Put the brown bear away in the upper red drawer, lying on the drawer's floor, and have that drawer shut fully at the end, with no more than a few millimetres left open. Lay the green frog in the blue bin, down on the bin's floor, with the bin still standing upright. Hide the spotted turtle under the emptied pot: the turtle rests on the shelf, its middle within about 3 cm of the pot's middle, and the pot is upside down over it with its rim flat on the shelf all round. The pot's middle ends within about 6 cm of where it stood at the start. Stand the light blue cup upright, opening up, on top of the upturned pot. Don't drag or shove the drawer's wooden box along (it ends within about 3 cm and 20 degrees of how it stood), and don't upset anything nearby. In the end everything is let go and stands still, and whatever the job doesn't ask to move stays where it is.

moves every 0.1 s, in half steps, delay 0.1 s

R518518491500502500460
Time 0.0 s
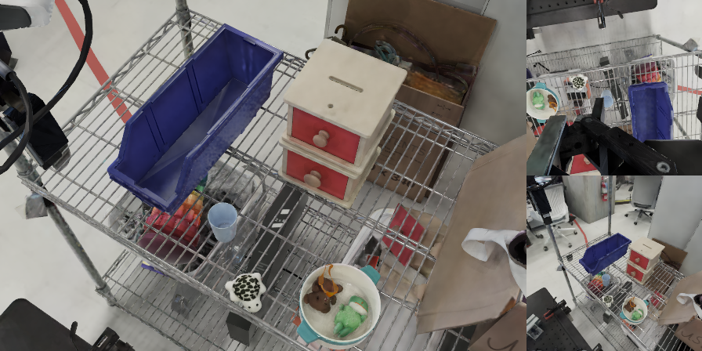C558 R441614330499600507423495564088e409539209

R536536483500504500460
R569564470500508500460
R599586458502512501460
R620604449501514498467
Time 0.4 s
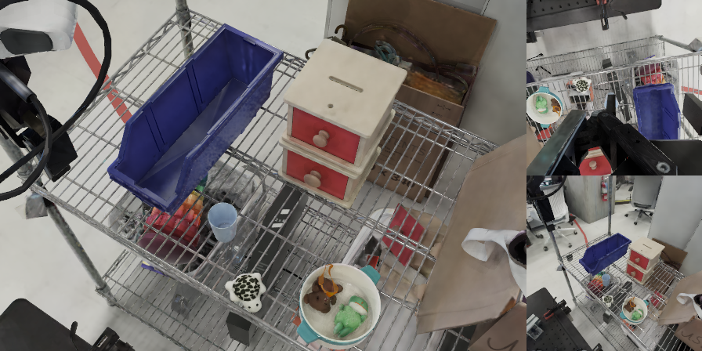C558 R445619328498600507425494566063e410539209

R630614444501514498476
R633618448501512498485
R632618452499510497494
R635616462499508497500
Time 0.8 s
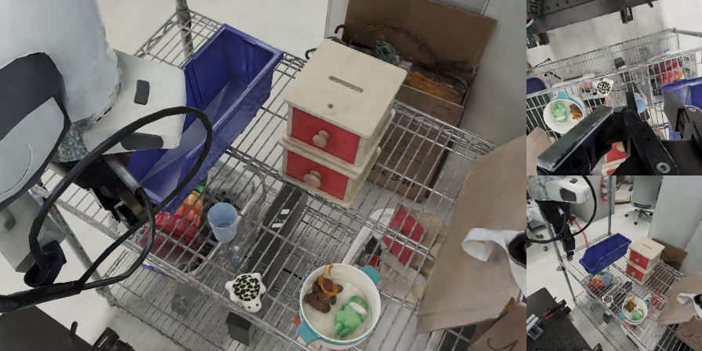C558 R461634321498600507431494572034e412539210

R638614468498506496500
R643614479
R647614487497500498500
R649616495494498498500
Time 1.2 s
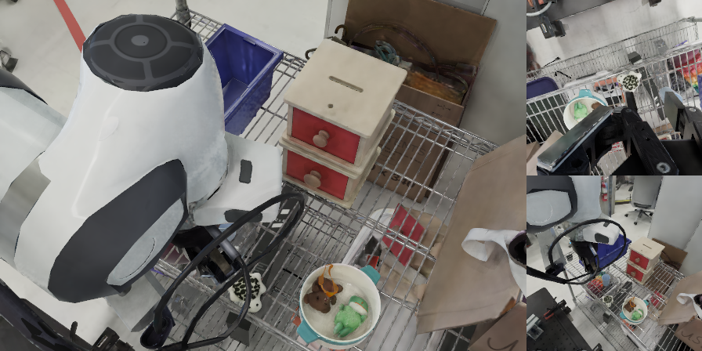C558 R482653314499600506435494576034e421538220

R653614503494498498500
R657612511494496498500
R661614513494496498500
R662612511494496498500
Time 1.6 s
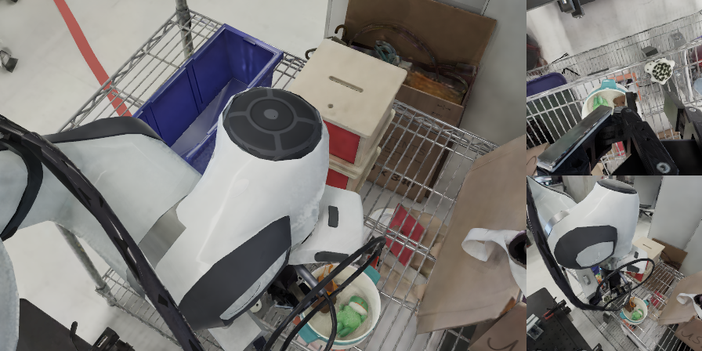C558 R502669312499600504435496576034e435541233

R660612510494496498500
R649604512495496497500
R639596513495496497500
R617578512497496498500
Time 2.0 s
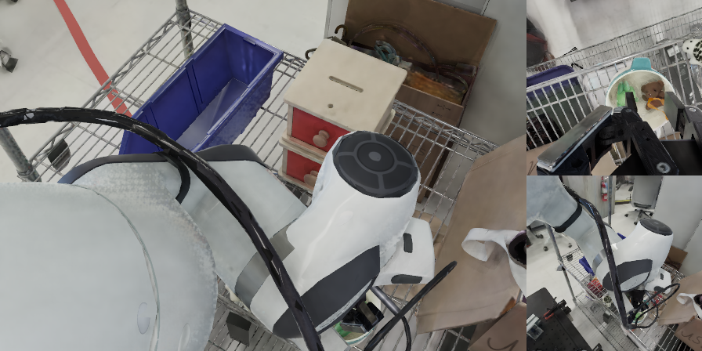C558 R521685312499600502435498576034e451550246

R603564512
R583546510
R566532509498496496500
R546518507
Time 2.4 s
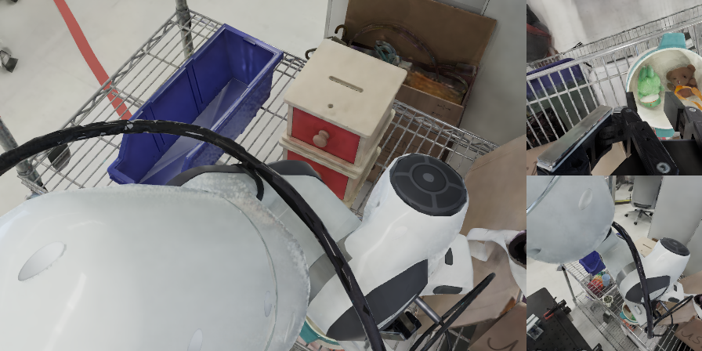C558 R533695313498600500435499576034e461558252

R532508507
R521500505
R518496502
R517496500
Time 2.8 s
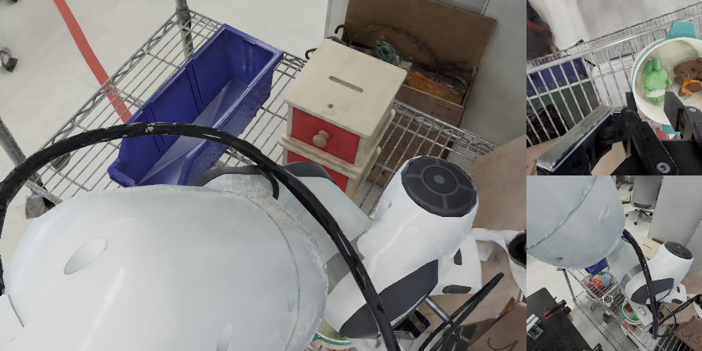C558 R536697314499600500435499576034e463561254

R516496499
R513498499
R508500498
R506502499
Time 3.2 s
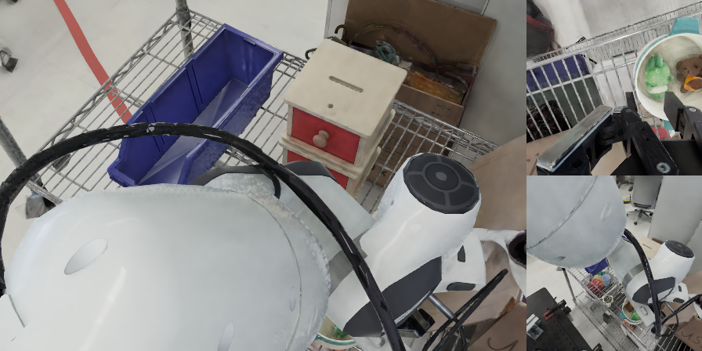C558 R538697314500600500434500575034e463561254

hold
hold
hold
hold
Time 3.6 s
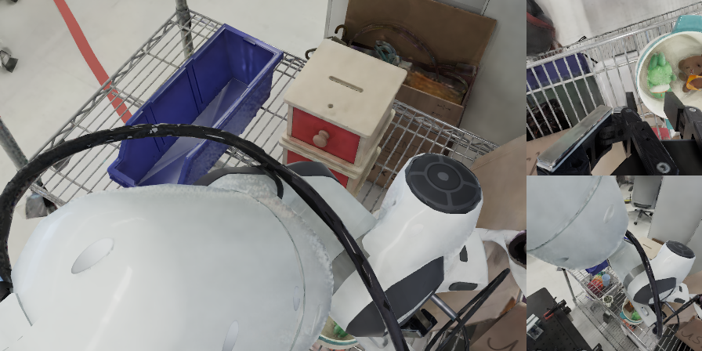C558 R538697314500600500434501575034e464562254

hold
R498522499500502500500
R498544496500504500500
R499570497
R503590499501506498500
R506592502503506499500
R507586505503508499500
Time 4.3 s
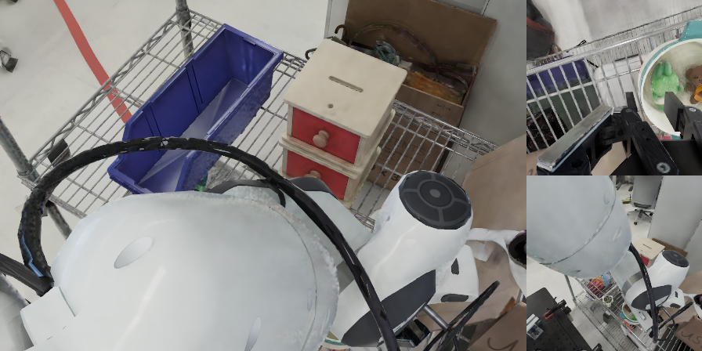C558 R537706312499600498434501575034e467565256

R509570508504508498500
R508556513504506498500
R505534513504506498500
R505518513504506498500
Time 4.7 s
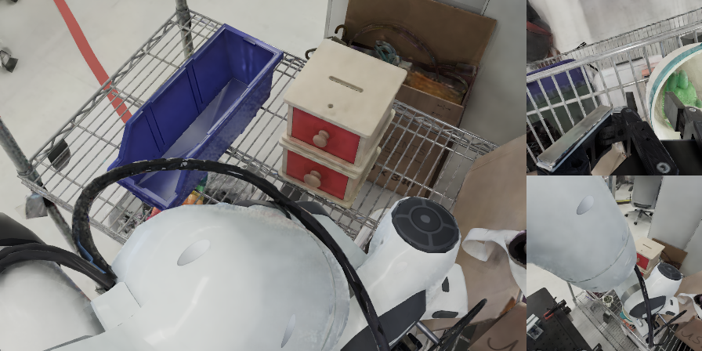C558 R538717311499600497434501575034e471571259

R504506512504506498500
R504500512505506496500
R500498510504506498500
R500500510504506498500
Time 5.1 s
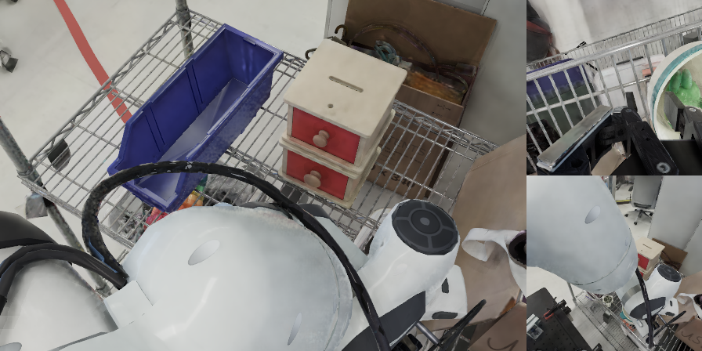C558 R539718312499600498434501575034e471573260

R497500508504506498500
R495502507503506499500
R494502505
R492502502
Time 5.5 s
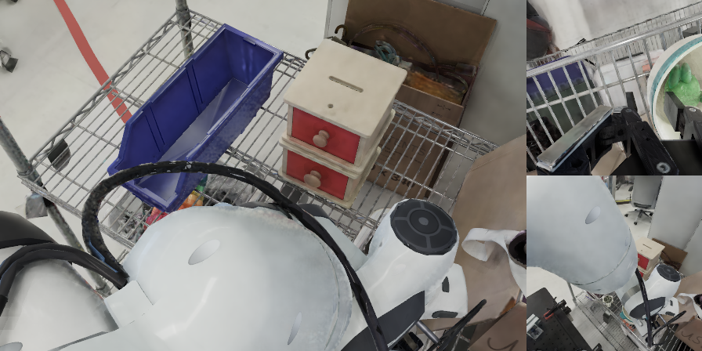C558 R539718313500600499436501576034e471573260

R494500501
R496500499
hold
hold
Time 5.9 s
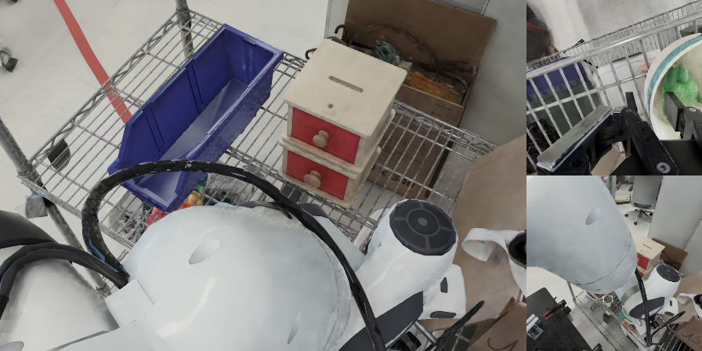C558 R539718313500600499436501577034e471573260

hold
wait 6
R500496500500498500466
R501496498500498500466
R501498498500498500468
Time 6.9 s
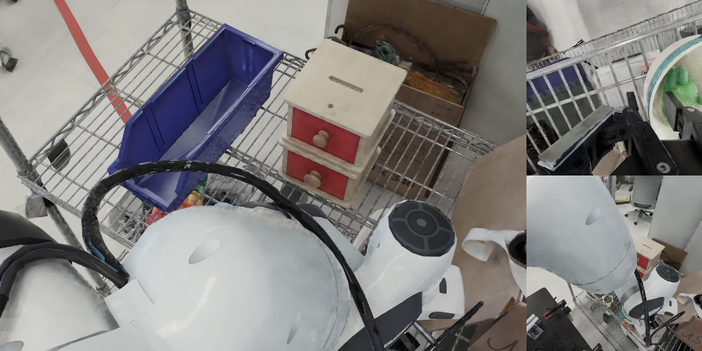C558 R538718313500600499437500577027e471573260

R501498498500498500478
R501496498500498500487
R501498498500498500495
hold
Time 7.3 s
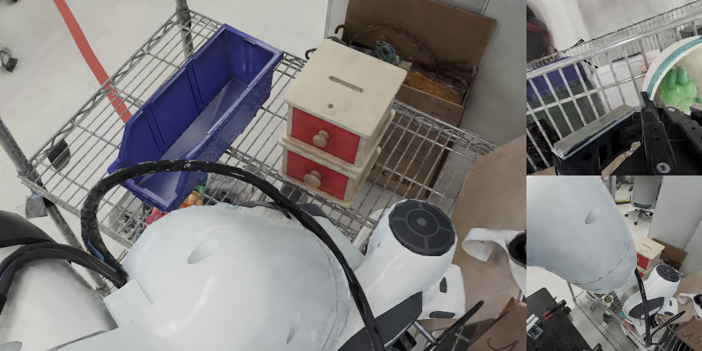C558 R539718313500600499436500577005e471573260

hold
hold
hold
hold
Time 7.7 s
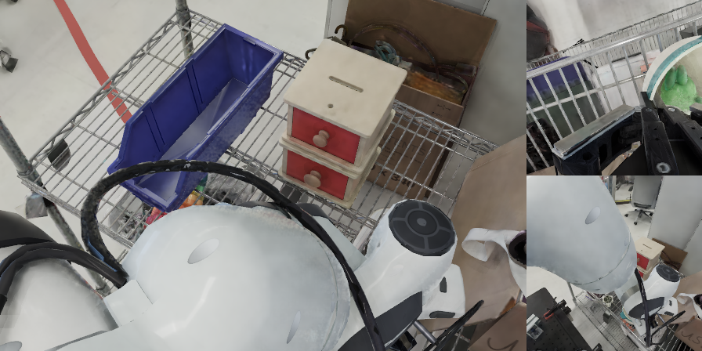C558 R538718313500600499436500577005e471572260

hold
R499480497
R500460500500502500496
R507456512500514500496
R511460522500526500496
R512474532498538503496
R514486543498544503496
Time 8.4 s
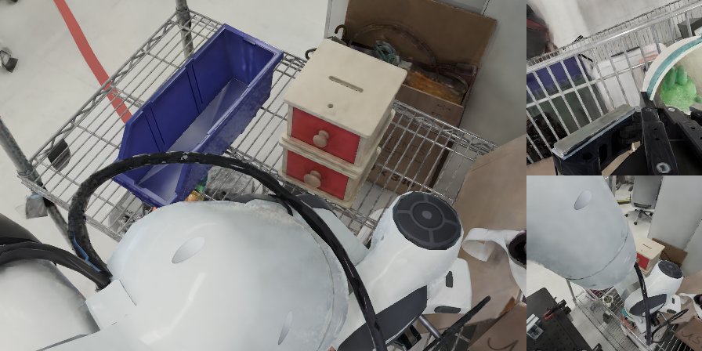C558 R540713315501600501440500580005e470571260

R519494554495548504496
R524502560496550502496
R528510565496552502496
R531514567496554502496
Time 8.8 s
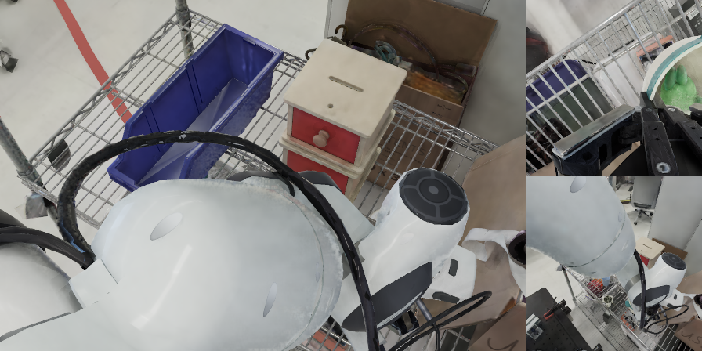C558 R541710321501600502458499591005e469571262

R530526559495546504496
R527534552495540504496
R521546536493528503496
R517554524494518501496
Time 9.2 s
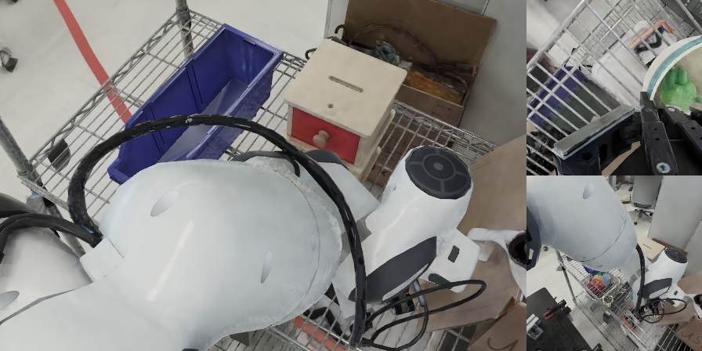C558 R544712328501600502477498597005e469576266

R513544516494512501496
R511532512496508502496
R511518512497506501496
R511510512497506501496
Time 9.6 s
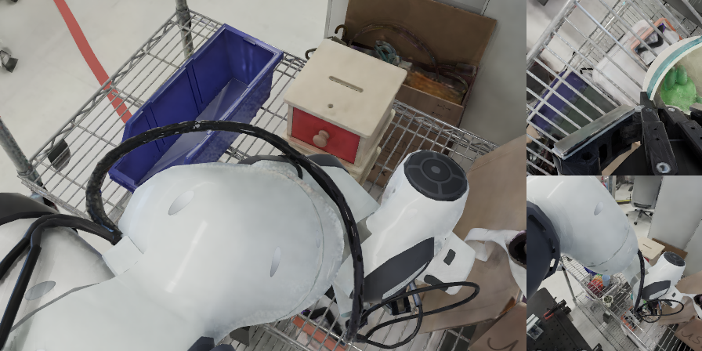C558 R544717329500600501481499598005e470581269

R509508511497506501496
R509508511497506501496
R507510507497506501496
R504508505
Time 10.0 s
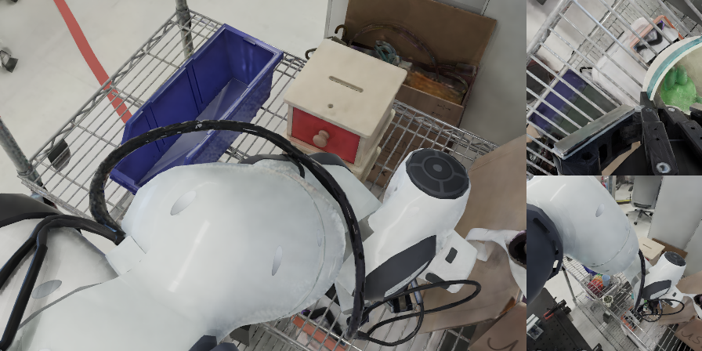C558 R545717330500600501482499598005e471582269

R501506503
hold
hold
hold
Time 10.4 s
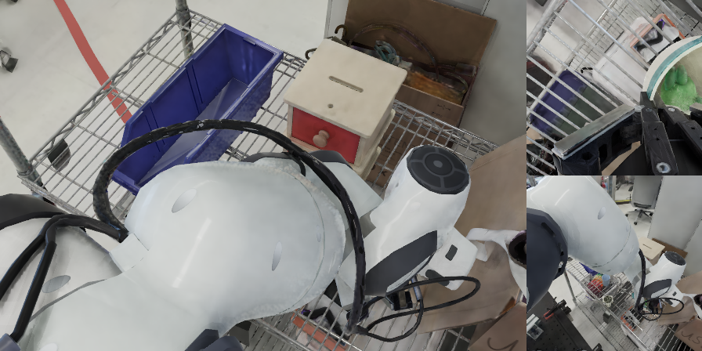C558 R546718331500600500484500599005e471583270

hold
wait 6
R498500496499500502530
R498500496499500502530
R499500497500500500528
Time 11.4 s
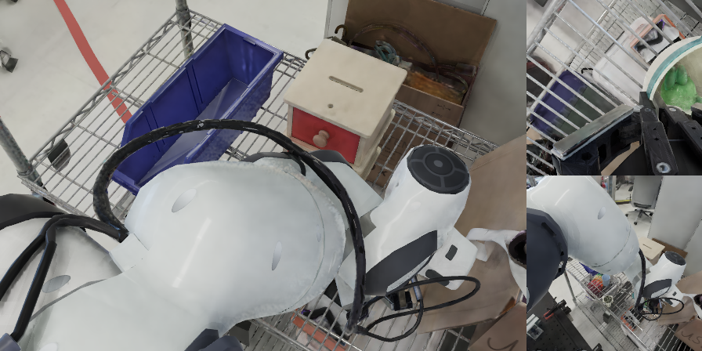C558 R546718331500600500484500599011e471583270

R500498500500498500519
R499498502500498500510
hold
hold
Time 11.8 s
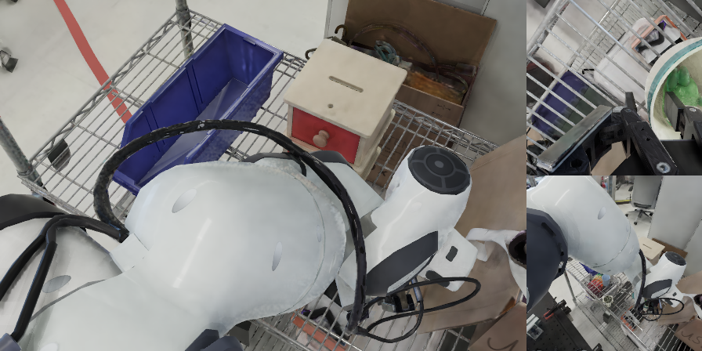C558 R546718331500600499484501599034e471583270

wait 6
R500476500
R501454498
R500436507497500498513
R497426515491500496513
R493436534477500491511
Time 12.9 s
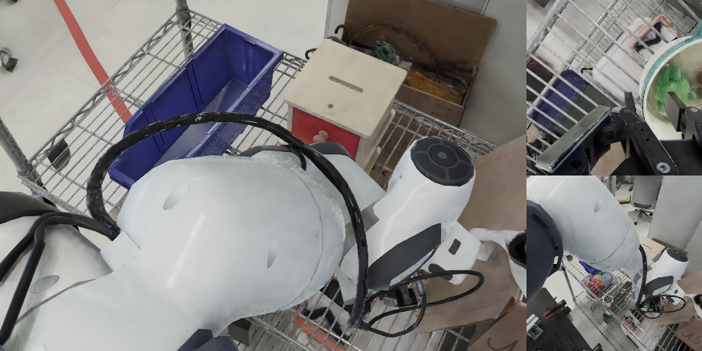C558 R546713332500600500483500599041e469581270

R490450554464502485500
R493468568459504482500
R498484574459504479500
R509500564466504479500
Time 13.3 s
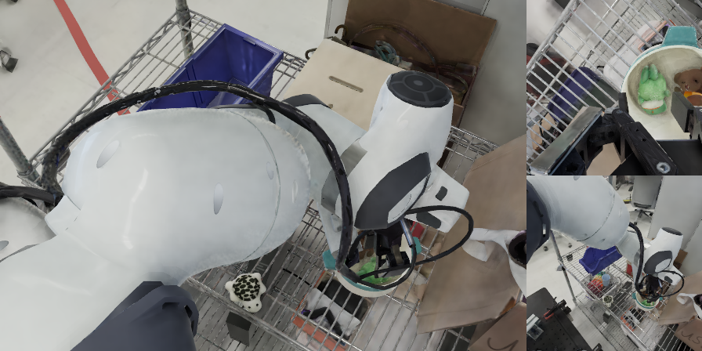C558 R541704339503599485482515597047e464581275

R521508551472506481500
R530514530481506485500
R533512515488504489500
R532510507492504490500
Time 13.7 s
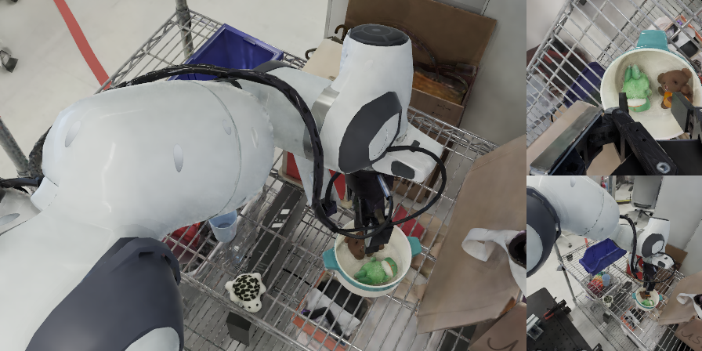C558 R539703346508596473483528595047e460589282

R526506501496504492500
R521504502497504493500
R516504501496504495500
R513504502496504495500
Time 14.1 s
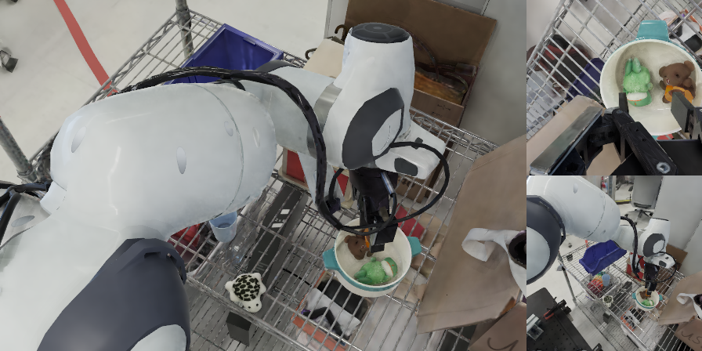C558 R542704346510595471485530594047e461593283

R509504501
R506504502
hold
hold
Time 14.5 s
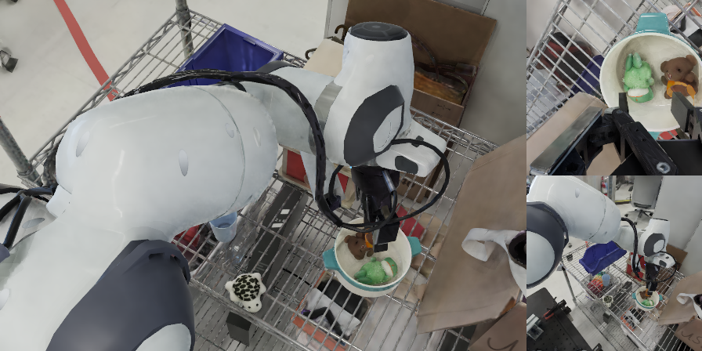C558 R543705347512595470487532594047e462595283

hold
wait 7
R502524489502504501500
R508550481502508501500
R511572476502508501500
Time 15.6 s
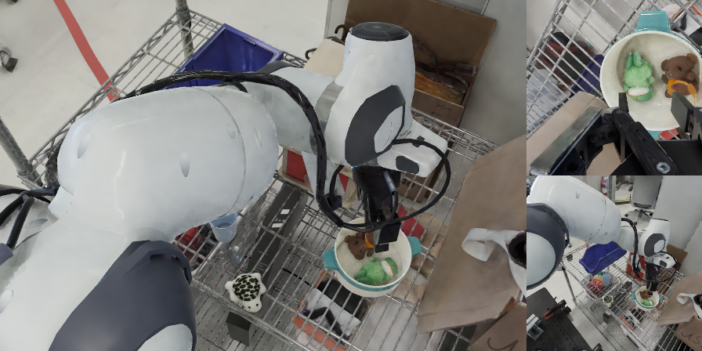C558 R544705347512595470487532594047e462595283

R510586478502508501500
R510588485504504501500
R510586492507502500500
R510578500508502498500
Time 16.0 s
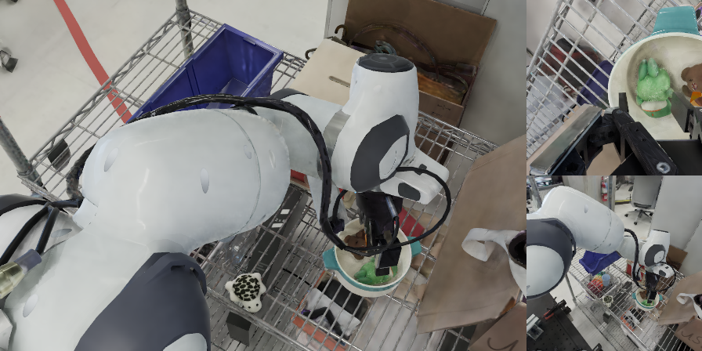C558 R545715340510594466490535593047e464600283

R508570503508502498500
R506550509508502498500
R504534512508500498500
R502528511507500500500
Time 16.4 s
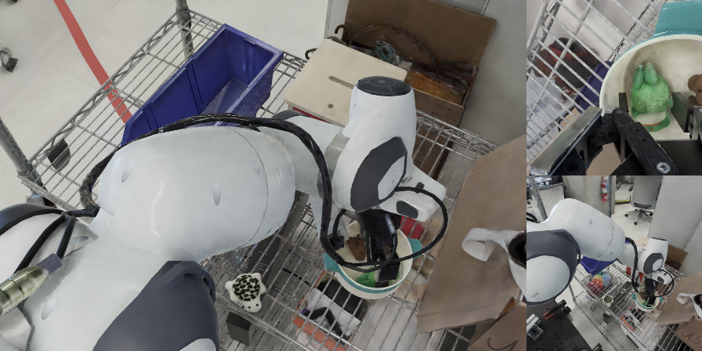C558 R546722338510594466490535593047e465603284

R503522514507500500500
R503514517510500500500
R505512518510500500500
R503512514507502500500
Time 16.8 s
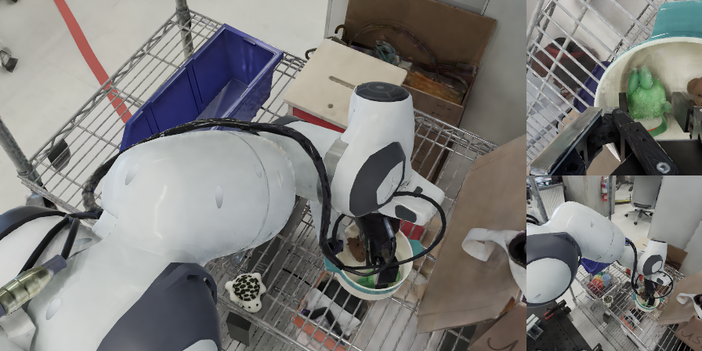C558 R546724338510594467490534593047e465604284

R499510509
R498506506
R498504506
R498502503
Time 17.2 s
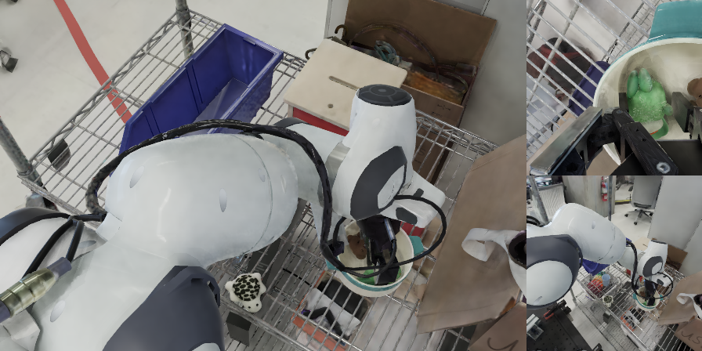C558 R547725340510595469491532594047e466605284

hold
hold
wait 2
R500500500500500500460
R500500500500500500460
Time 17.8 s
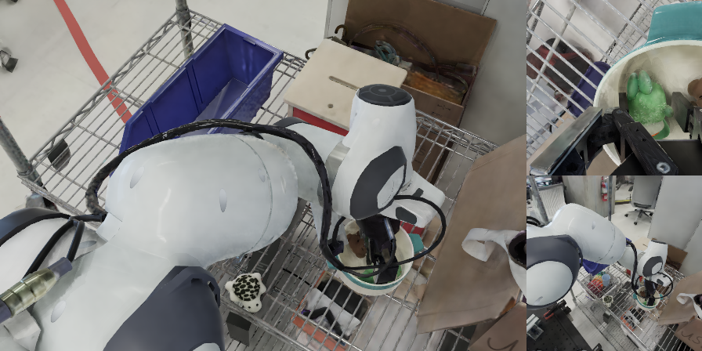C558 R546725340510595470491531595046e466605284

R500500500500500500460
R501500498500500500465
R501500498500500500467
R501500498500500500467
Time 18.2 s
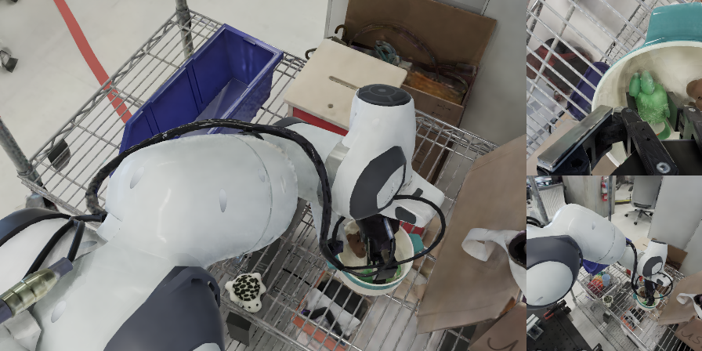C558 R546725340510595470491531595034e466605284

R501500498500500500467
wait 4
R498474506
R495448514
R489414524
R480384530
R446370529499504502490
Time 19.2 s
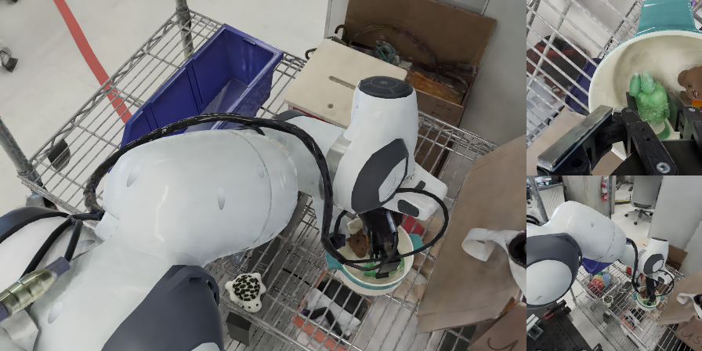C558 R547721343511595472491529595033e465603284

R419368527501508503490
R380374520504516505490
R351380509505522506490
R330386505507524507490
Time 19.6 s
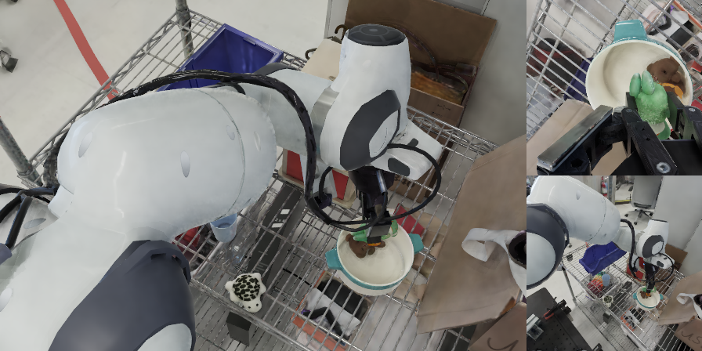C558 R540704351511596475495525597033e460593283

R321388503507526507490
R317404516510526507490
R318418528513526506490
R326444548513526506490
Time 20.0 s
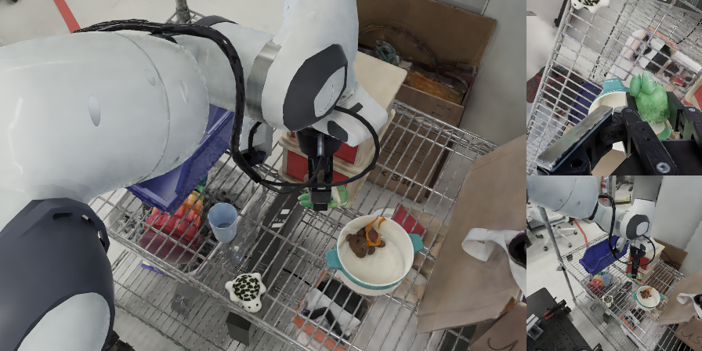C558 R518690359506598480507519598033e450578281

R337464565514526505490
R348482580513526502490
R356492590513526502490
R361494594513526502490
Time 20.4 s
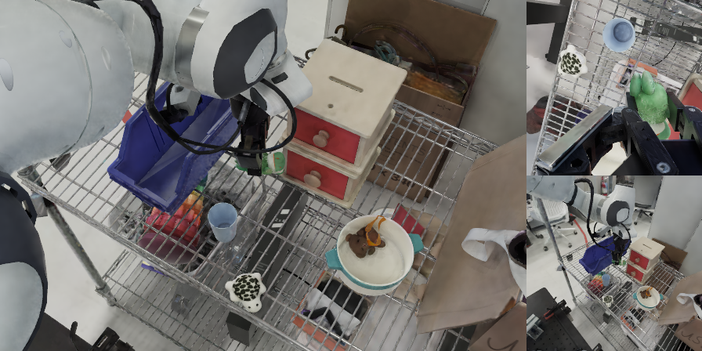C558 R494685371502599487519512597033e442573281

R368494601514524500490
R383494600513522499490
R395498597512520501490
R414500584510518500490
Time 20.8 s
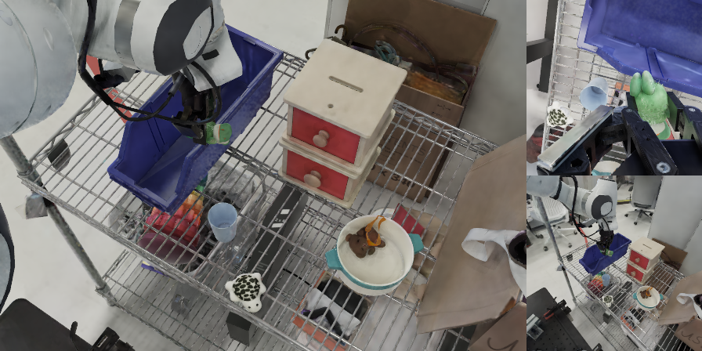C558 R474684385500600495530505595033e435574283

R429502572507516500490
R448502554506512499490
R461500543504510501490
R476498527503506499490
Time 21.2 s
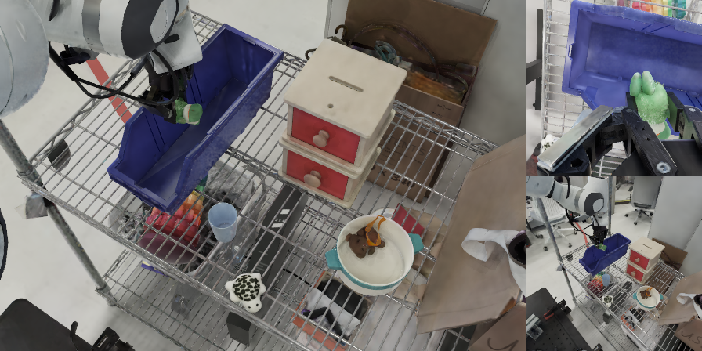C558 R464685395500600499537501593033e432578287

R486498517
R492496509
R491496506
R491496503
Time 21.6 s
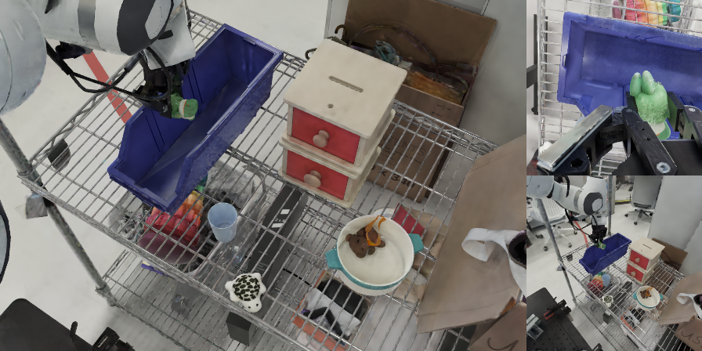C558 R462685398500600500539500592033e431580288

R491496503
R492498502
R493498500
R497500498
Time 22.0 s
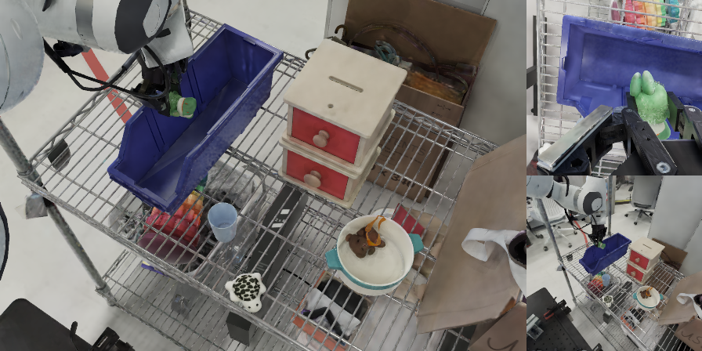C558 R461685398500600500539500592033e431580288

hold
hold
R502500497
R502500497
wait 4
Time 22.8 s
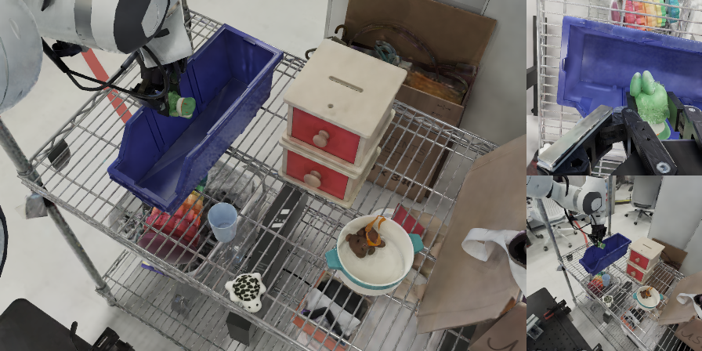C558 R461685398500600500539500592033e431580288

hold
R502528489
R505558482
R505606482
R505642489
R504652498
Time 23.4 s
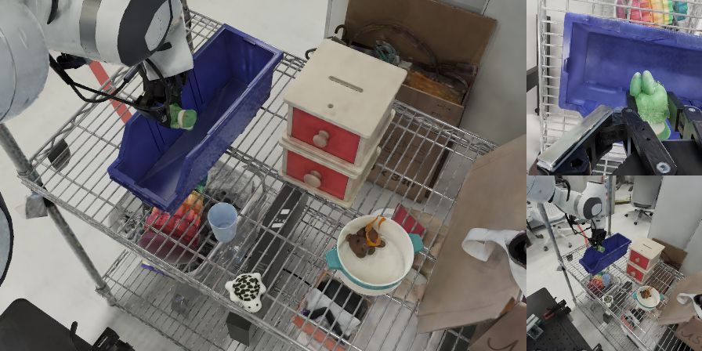C558 R461693396500600498540502592033e431583289

R503648502
R502622508504496501490
R500596514506496502490
R501574520508496503490
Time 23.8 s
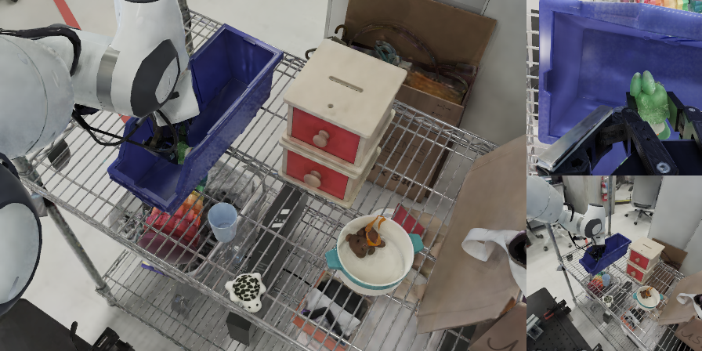C558 R462715393501600496540504591033e431592294

R501560523509496501490
R503540521508498503490
R501522520508498503490
R502508518508498503490
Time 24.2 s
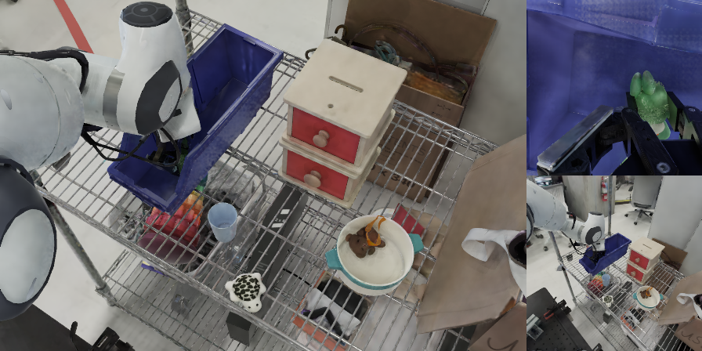C558 R462724394501600496540503592033e432599296

R502500518508498503490
R501500516508498503490
R503500514508498503490
R503502509508498503490
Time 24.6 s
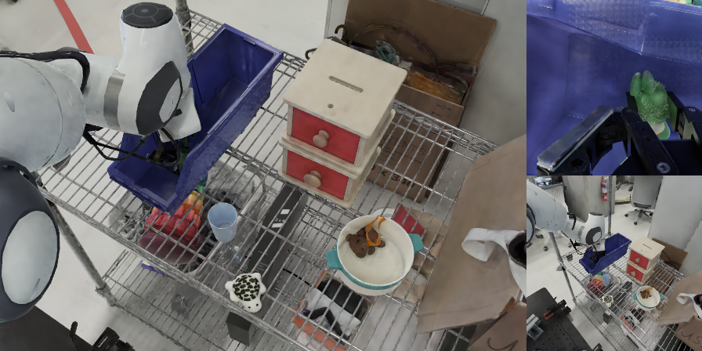C558 R462724395501600497540502592033e432600296

R501502506
hold
R498502496
R496500495
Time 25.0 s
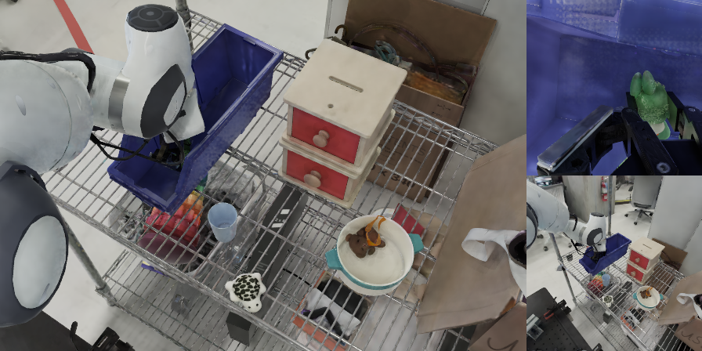C558 R462724397500600500540500592033e433600296

R497500493
R499500494
R499498494
R501496496
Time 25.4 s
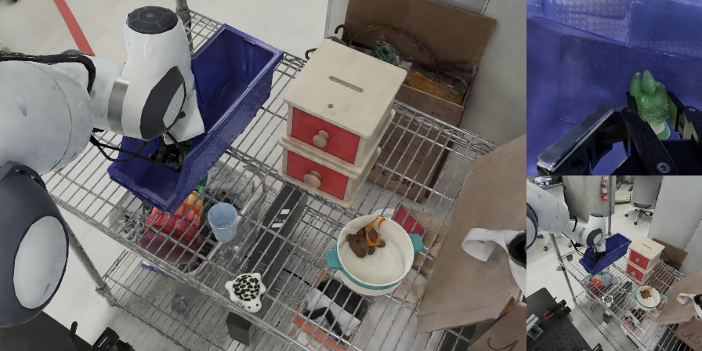C558 R462725396500600500539500592033e433600296

R499496497
R499494497
R499494497498500499519
R499494497498500499519
R499496497498500499519
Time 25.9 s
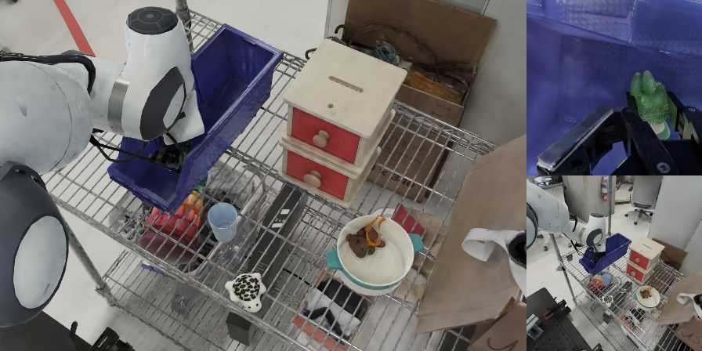C558 R462725396500600500539500592036e433600296

R499496497498500499513
R501498496
R501500496
R502500497
